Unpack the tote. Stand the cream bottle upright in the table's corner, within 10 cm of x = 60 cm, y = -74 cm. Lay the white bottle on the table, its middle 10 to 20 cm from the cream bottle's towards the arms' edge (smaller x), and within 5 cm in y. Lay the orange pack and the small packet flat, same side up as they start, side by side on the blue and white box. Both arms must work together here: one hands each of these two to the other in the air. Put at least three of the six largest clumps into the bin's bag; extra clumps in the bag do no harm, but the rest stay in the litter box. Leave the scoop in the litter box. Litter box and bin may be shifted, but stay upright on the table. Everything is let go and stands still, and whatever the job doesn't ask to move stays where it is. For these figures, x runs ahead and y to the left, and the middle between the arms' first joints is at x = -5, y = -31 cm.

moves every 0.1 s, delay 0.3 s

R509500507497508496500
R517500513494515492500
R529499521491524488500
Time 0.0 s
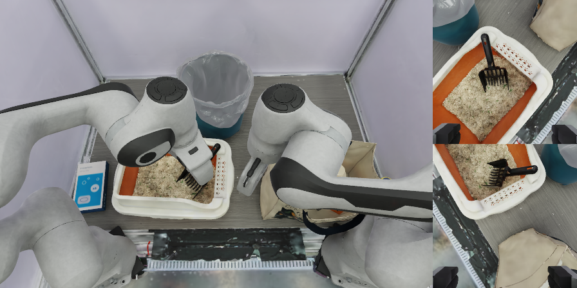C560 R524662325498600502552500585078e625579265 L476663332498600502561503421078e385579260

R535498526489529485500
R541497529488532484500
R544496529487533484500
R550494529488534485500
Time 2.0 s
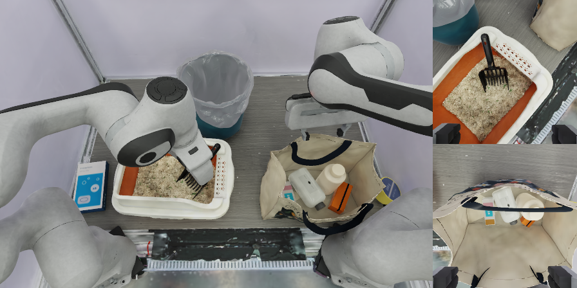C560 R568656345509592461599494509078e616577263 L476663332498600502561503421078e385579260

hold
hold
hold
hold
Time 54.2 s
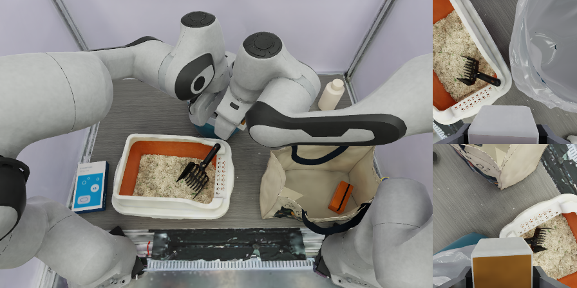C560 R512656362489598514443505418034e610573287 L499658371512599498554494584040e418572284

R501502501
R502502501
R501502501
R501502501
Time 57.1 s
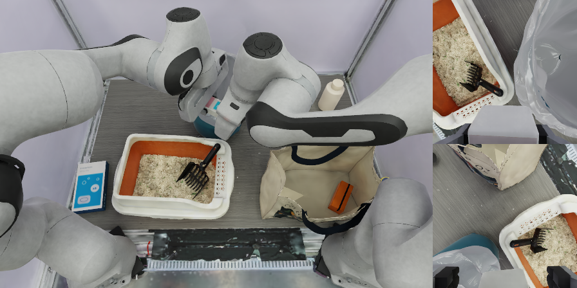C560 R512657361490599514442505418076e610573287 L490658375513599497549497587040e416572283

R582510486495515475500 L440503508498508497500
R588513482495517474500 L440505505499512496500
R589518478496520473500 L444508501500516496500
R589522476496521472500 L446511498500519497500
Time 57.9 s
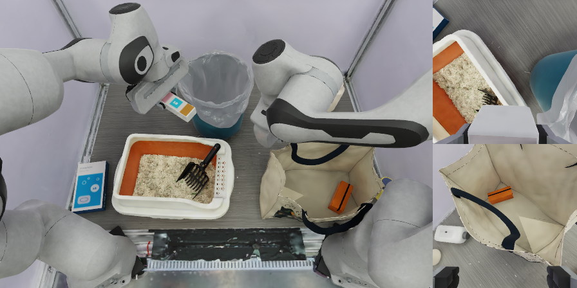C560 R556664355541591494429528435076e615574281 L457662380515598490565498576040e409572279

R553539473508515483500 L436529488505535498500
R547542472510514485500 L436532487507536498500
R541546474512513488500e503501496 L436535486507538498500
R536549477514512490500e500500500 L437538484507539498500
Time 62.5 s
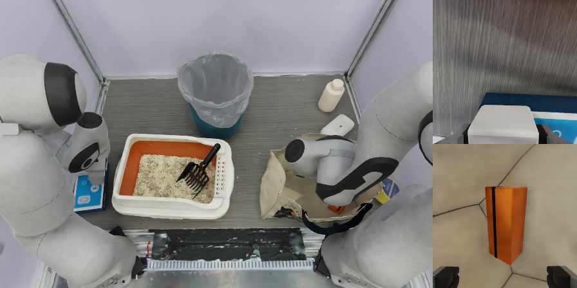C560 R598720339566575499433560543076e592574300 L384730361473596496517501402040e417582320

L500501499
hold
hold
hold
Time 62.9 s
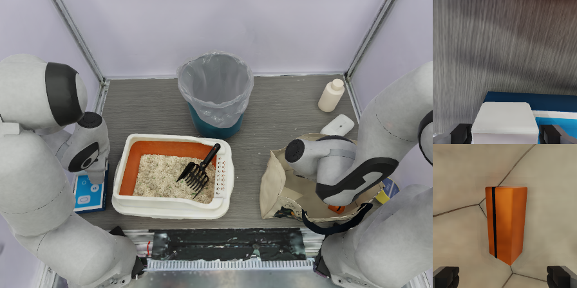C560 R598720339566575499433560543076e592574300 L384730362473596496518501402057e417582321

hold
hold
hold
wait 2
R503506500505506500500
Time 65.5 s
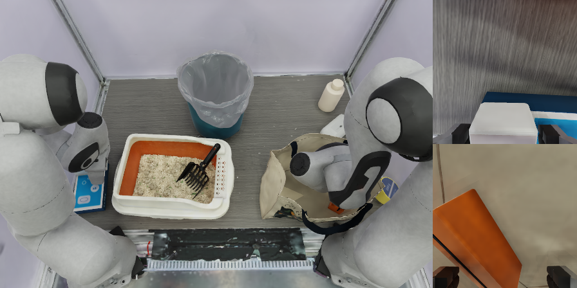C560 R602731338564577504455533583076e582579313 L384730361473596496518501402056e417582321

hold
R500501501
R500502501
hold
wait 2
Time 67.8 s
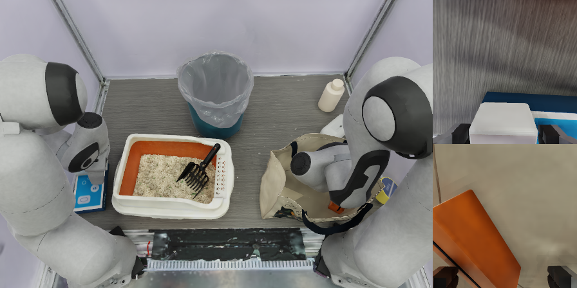C560 R601732338563578503453534582079e581580314 L384730361473596496518501402056e417582321

R500500500500500500500
R500500500500500500500
R509500499
R509500499
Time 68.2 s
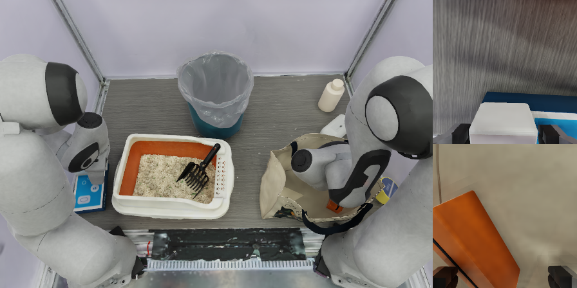C560 R599732339559581502451534580079e582579314 L384730361473596496518501402056e417582321

R508500499
R506501498
R504501498
R502501497
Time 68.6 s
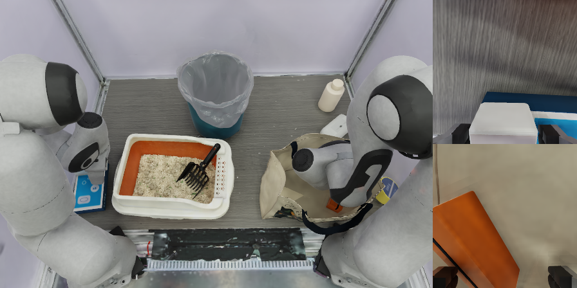C560 R600732339559580503451533581078e583579314 L384730361473596496518501402056e417582321

R502500498
R502500498
R502500498
R502500498
R502491498
R502482498
R502482498
R500483497
R498486495
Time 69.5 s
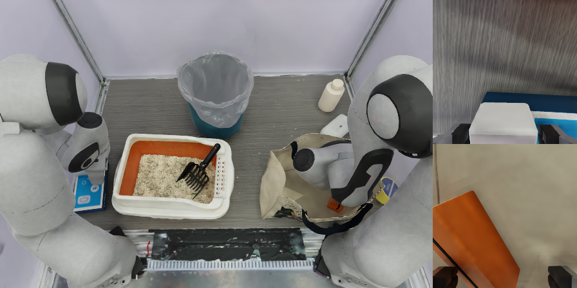C560 R601732339560580503452533581078e583579314 L384730361473596496518501402056e417582321

R498488495
R499490494
R499491494
R498492496
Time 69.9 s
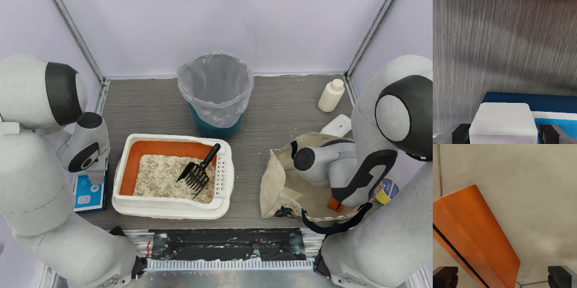C560 R602730340560580504452532581078e585578312 L384730361473596496518501402056e417582321

R497493498
R497495500
R498497501
hold
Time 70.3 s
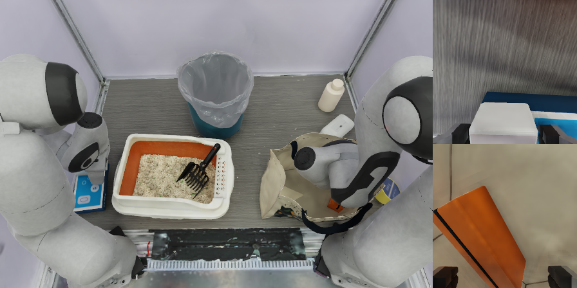C560 R602728338561579502453534581078e587577310 L384730361473596496518501402056e417582321

hold
R500502501
R500502500
R500502500
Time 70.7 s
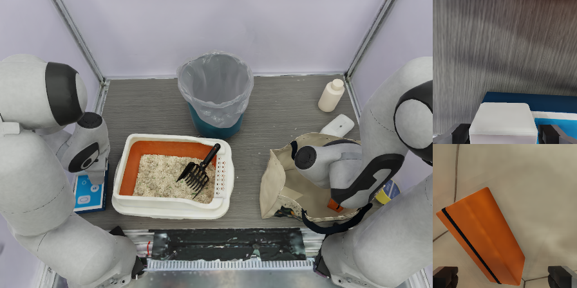C560 R601727338560580503452534581078e589576307 L384730361473596496518501402056e417582321

R500502500
R500502500
R500502500
R500502501
R500502501
R500501502
R499501502
R499501502
R499501502
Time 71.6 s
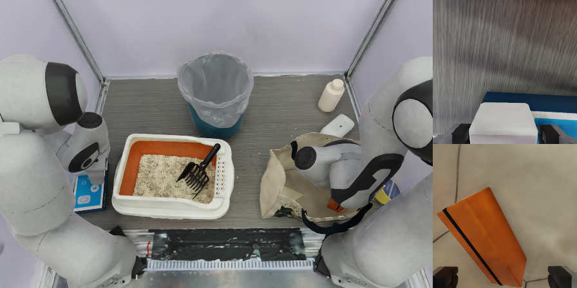C560 R602727338560580502452534581078e589576307 L384730361473596496518501402056e417582321

hold
hold
hold
hold
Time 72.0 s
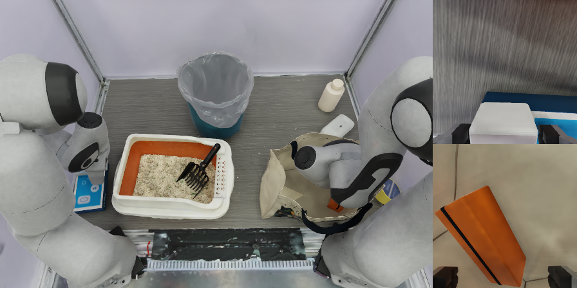C560 R602727338561579502452534581078e588576308 L384730361473596496518501402056e417582321

hold
R498505500502500499500
R497509500503499496500
R497512500504498495500
R498513501504497495500
R500512502503497496500
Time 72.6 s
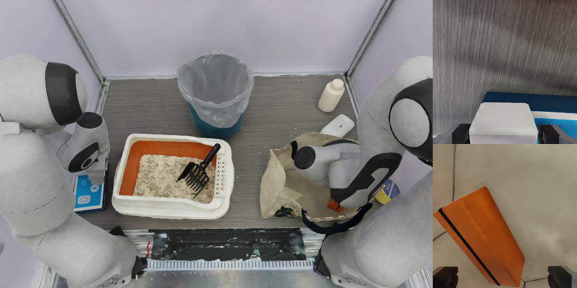C560 R601728338561579503453534581078e587577309 L384730361473596496518501402056e417582321

R501510503502498497500
R501506504
R501504504
R501502503
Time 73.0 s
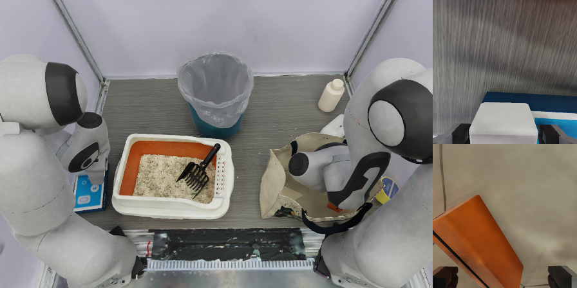C560 R600731338564577505454533582078e582579312 L384730361473596496518501402056e417582321

R500501503
R500501503
R500501503
R500501503
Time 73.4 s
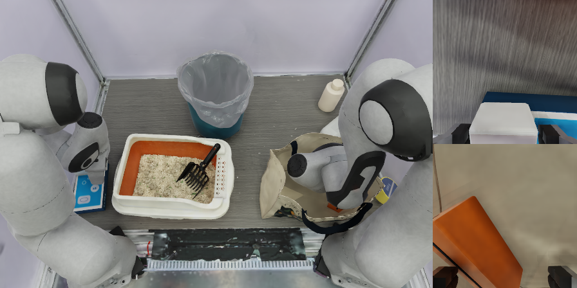C560 R600732338565576505454534582078e580580314 L384730361473596496518501402056e417582321

R500501502
R500501502
R500501502
R500501502
R501501502
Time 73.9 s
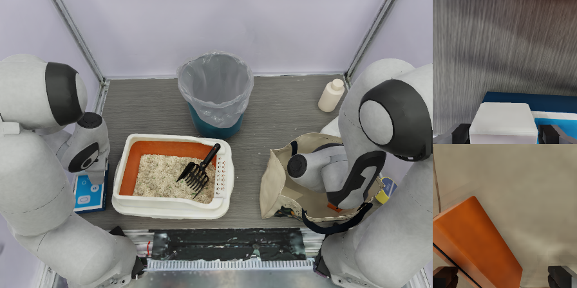C560 R600732338565576506453533582078e580580314 L384730361473596496518501402056e417582321

R501501502
R498501501500500502500
R495501501499500503500
R492501500498500505500
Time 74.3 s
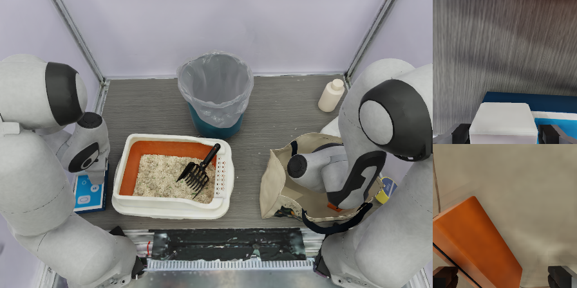C560 R600732338565576507453533582078e580580314 L384730361473596496518501402056e417582321

R489501499497500507500
R483501499495499510500
R477501499494498513500
R473501499493498515500
R471501498492498516500
R471501497493497516500
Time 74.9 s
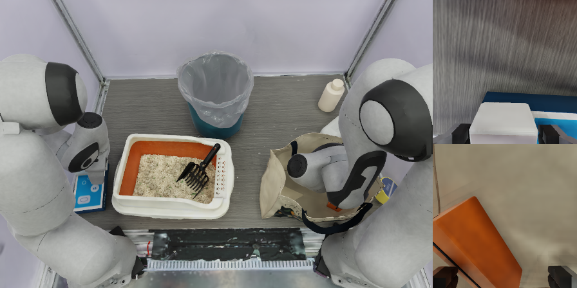C560 R599732338563577507451534580078e580580314 L384730361473596496518501402056e417582321

R471501496494497516500
R471500495495497515500
R471500494496497515500
R471499494497497514500
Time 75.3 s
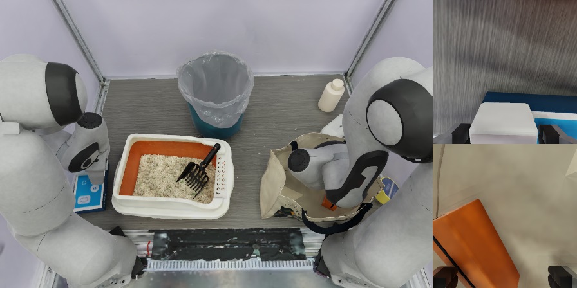C560 R594732339555583505444532576079e582579312 L384730361473596496518501402056e417582321

R500500500500500500500
R500500500
R508501499
R508501499
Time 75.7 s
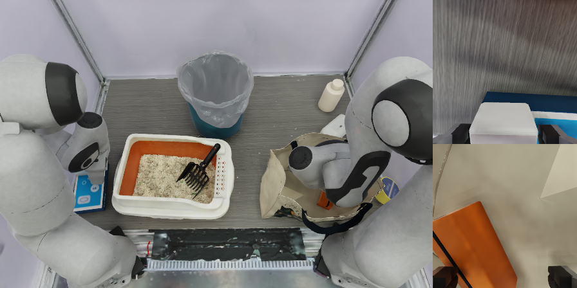C560 R589732340548587506439529574078e583578311 L384730361473596496518501402056e417582321

R508501499
R508501499
R508501499
R508501499
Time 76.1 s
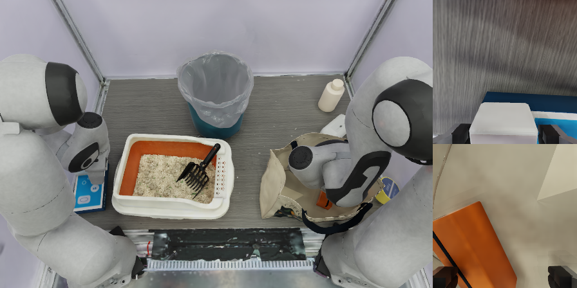C560 R589732340548588506439528574078e583578311 L384730361473596496518501402056e417582321

R508501499
R508492499
R507483499
R507483499
R505484498
R504487496
R505489494
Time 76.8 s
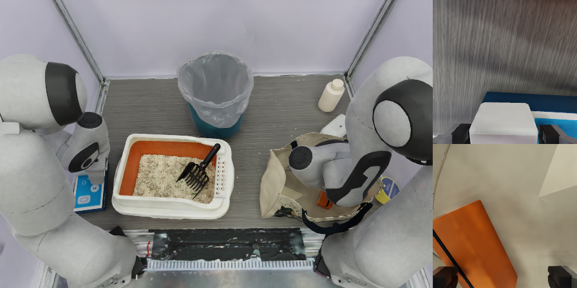C560 R589731341549587506439529574078e583578311 L384730361473596496518501402056e417582321

R505490494
R505491494
R504492496
R502494498
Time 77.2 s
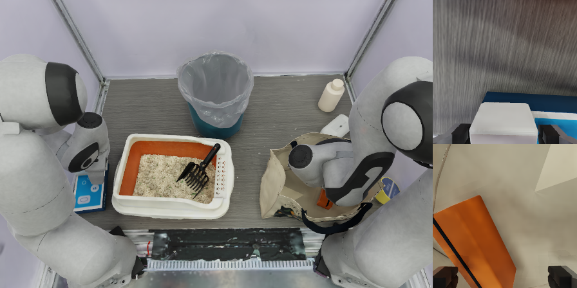C560 R590729341549587507440529574078e586577308 L384730361473596496518501402056e417582321

R501496499
R500498500
hold
hold
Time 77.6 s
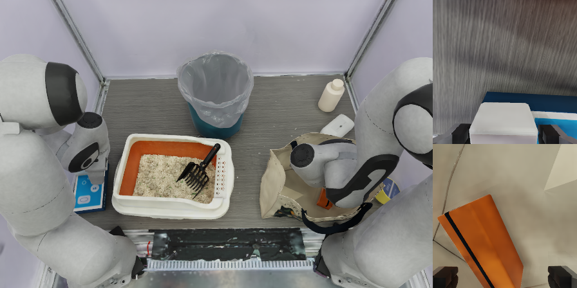C560 R591727340549587505440530574078e588576306 L384730361473596496518501402056e417582321

R501502501
R501502501
R501502501
R500502501
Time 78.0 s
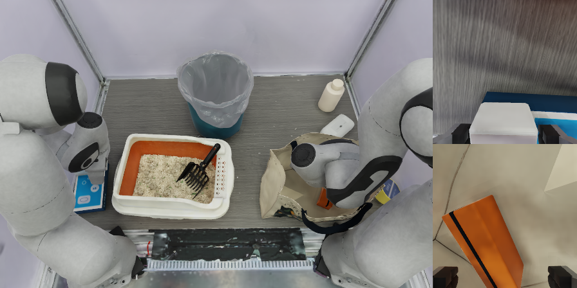C560 R591727340549587505440530574078e589575305 L384730361473596496518501402056e417582321

R500502501
R500502501
R500502501
R498505502494492503500
R496508503488484506500
R494512504483477511500
R494514505480474513500
R495515505482476513500
R496514505484478512500
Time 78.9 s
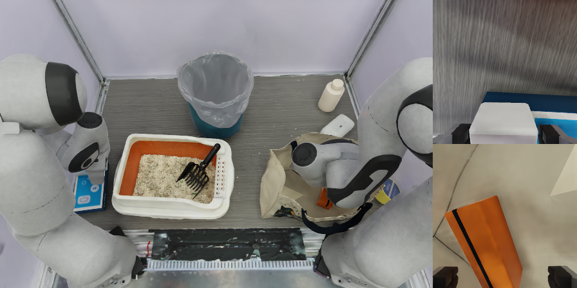C560 R590728340547588504432533566078e589576306 L384730361473596496518501402056e417582321

R497512503490485509500
R497509502494492506500
R497506501498496503500
R497504501499498502500
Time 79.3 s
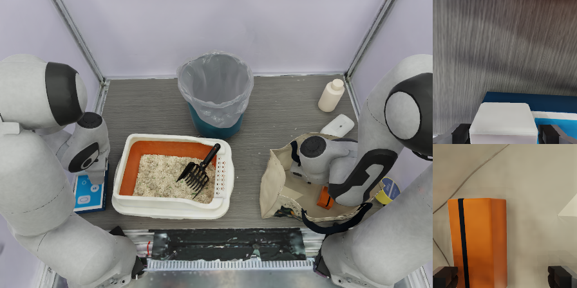C560 R589731340536593497416534542078e588577311 L384730361473596496518501402056e417582321

R497502502
R497502502
R497502502
R497502502
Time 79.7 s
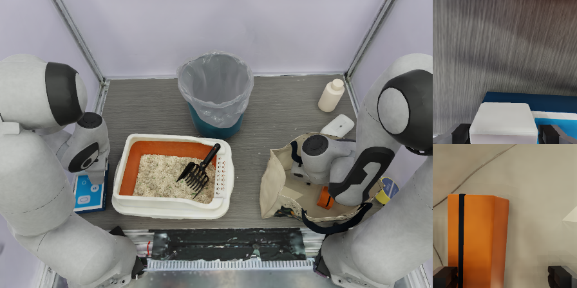C560 R590733340534594496413533537078e587579313 L384730361473596496518501402056e417582321

R497502502
R497502502
R497502502
R497502502
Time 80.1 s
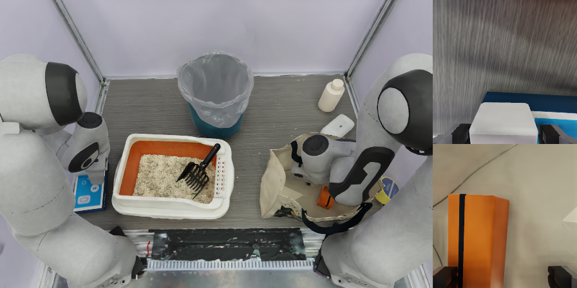C560 R589733341534594496413533536078e587579313 L384730361473596496518501402056e417582321

R497502502
R497502501
R497502501
R496502502
R494502502
R491502502501499502500
R487501502502499503500
R484501501502498503500
R480501501502498504500
R477501500502498504500
R475500500503498505500
R474501499503498505500
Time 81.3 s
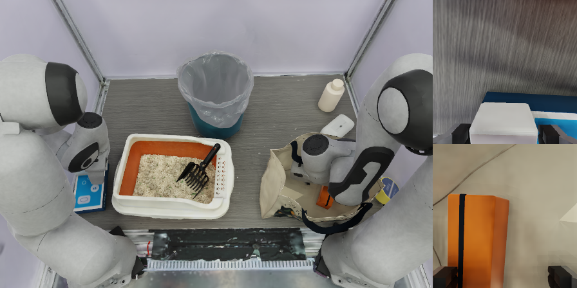C560 R589733341533594496412532536078e587579313 L384730361473596496518501402056e417582321

R474501498503498505500
R475501496502498505500
R475501496502498505500
R475501495502498505500
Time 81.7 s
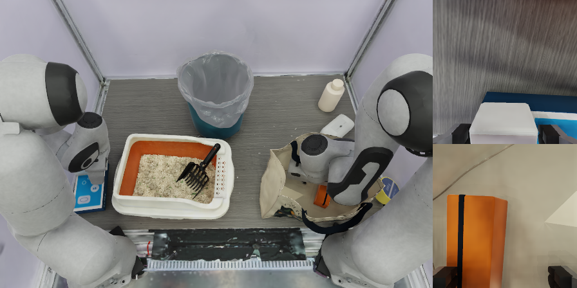C560 R585732342530595498411529534078e586578313 L384730361473596496518501402056e417582321

R475501494502498505500
R474501494502497505500
R475501493502497505500
R475501493502497505500
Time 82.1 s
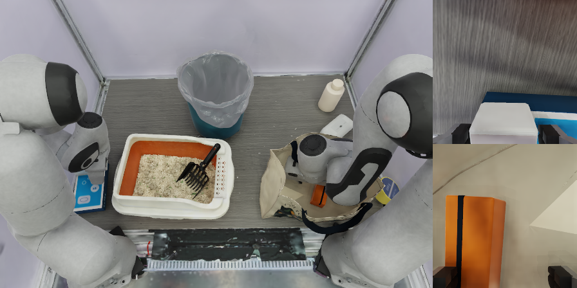C560 R582732342527596500409526532078e586578313 L384730361473596496518501402056e417582321

R476501492502497505500
R477501492502497505500
R478501492501497505500
R482495492501498503500
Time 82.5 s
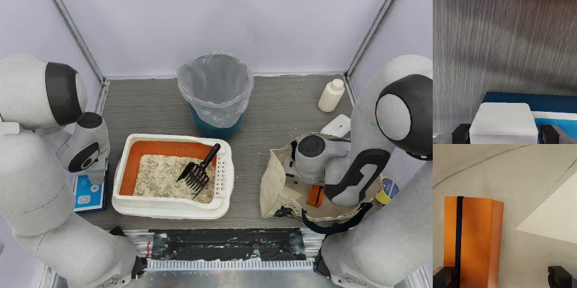C560 R577732342523597502407522529078e585578312 L384730361473596496518501402056e417582321

R486490493
R490485493
R493481494
R503484497498495497500
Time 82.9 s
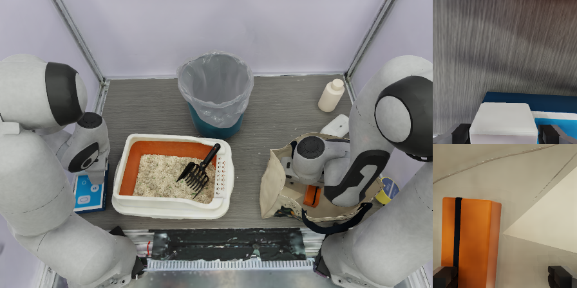C560 R574731342519598503405518526078e585578312 L384730361473596496518501402056e417582321

R510488499496491494500
R515492500493489493500
R518494499491488492500
R520492498489490494500
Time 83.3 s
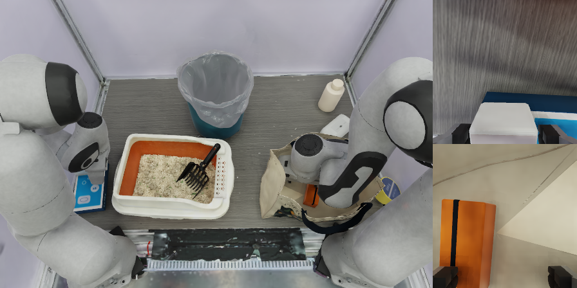C560 R572729342519598502405518524078e586577309 L384730361473596496518501402056e417582321

R521489497488492496500
R515489498492495498500
R509490498495497499500
R503491497
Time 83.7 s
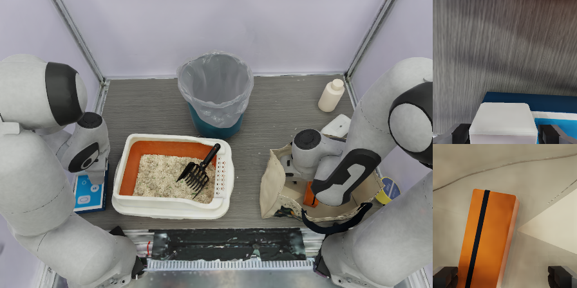C560 R577729343526596495404526512078e587576307 L384730361473596496518501402056e417582321

R501493496
R500493495
R501493496
R500494496
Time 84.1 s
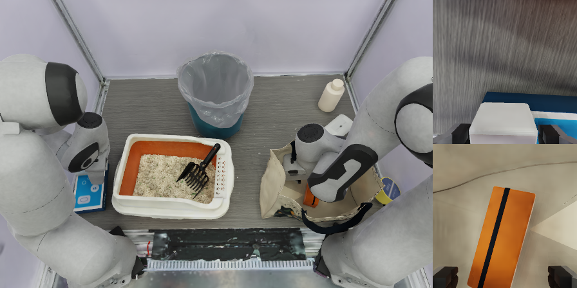C560 R580728343527596491404527507078e589576306 L384730361473596496518501402056e417582321

R500495496
R500497496
R501499497
hold
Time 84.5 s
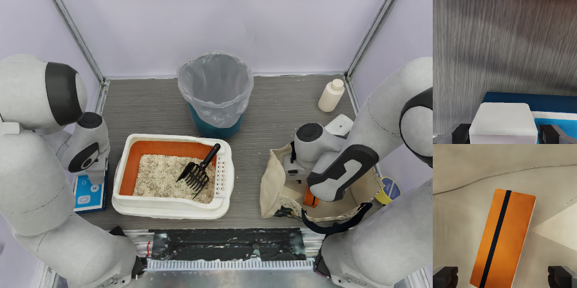C560 R580727343528596490404528507078e589575305 L384730361473596496518501402056e417582321

hold
hold
hold
hold
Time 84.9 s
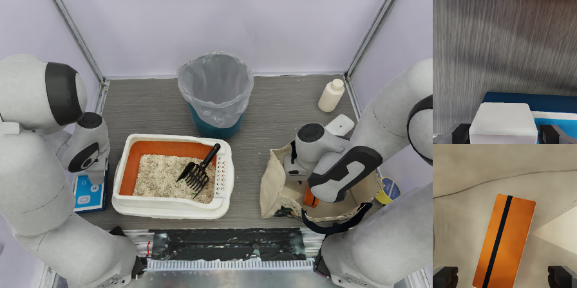C560 R580726342527596490404528507078e591575303 L384730361473596496518501402056e417582321

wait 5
R503509504501501502500
R506517506502503505500
R507523507503505508500
R507526507504505509500
R505526505504506510500
R502524505504507511500
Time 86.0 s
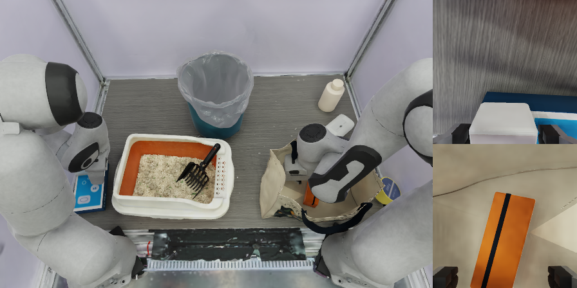C560 R581728343523597491403524510078e589576307 L384730361473596496518501402056e417582321

R499522504504508511500
R498519504504508510500
R498514503503505507500
R497509503502503504500
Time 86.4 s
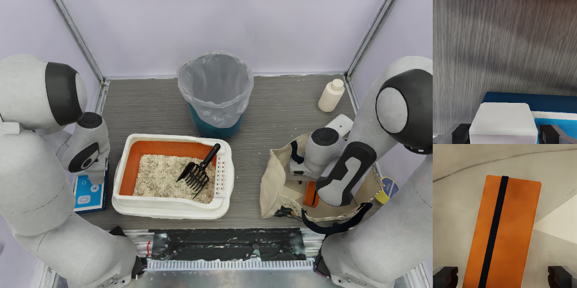C560 R582734343512599493402512516078e586580316 L384730361473596496518501402056e417582321

R497505503501502502495
R497503503501502501495
R496501503501502501494
R496501502501501502494
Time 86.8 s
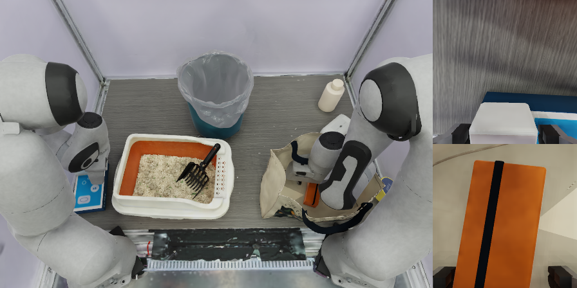C560 R582737344507600495402507520076e584583322 L384730361473596496518501402056e417582321

R497501502501501501495
R498501501500501501494
R499501500500500500494
R499501500500500500494
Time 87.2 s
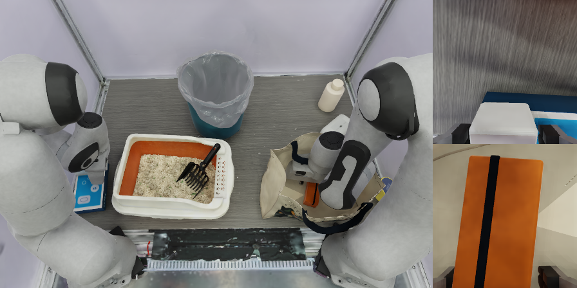C560 R582737344506600495402507521062e584584323 L384730361473596496518501402056e417582321

R500500500500500500494
R500500500500500500494
R500500500500500500494
R500499500500500500494
